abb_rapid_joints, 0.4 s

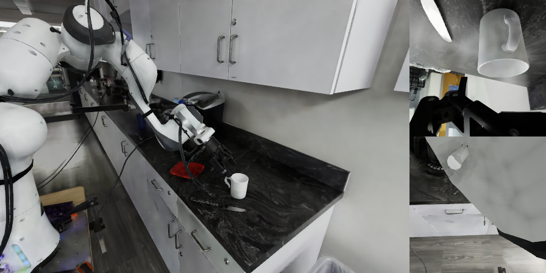R joints 50 46 -48 -116 -51 165 119, 669 -29 114, 45 -59 -67, 80 60 1, 88. Camera 178 -562 545, 51 78 -37, 84 -54 2
MoveAbsJ [49.8,46.3,-48.4,-116.2,-51.4,165.1,119.4], vmax, fine, tool0;
g_MoveTo 87.8;

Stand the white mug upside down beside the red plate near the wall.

MoveAbsJ [48.5,49.5,-45.7,-113.1,-48.3,162.3,120.3], vmax, fine, tool0;
g_MoveTo 87.4;
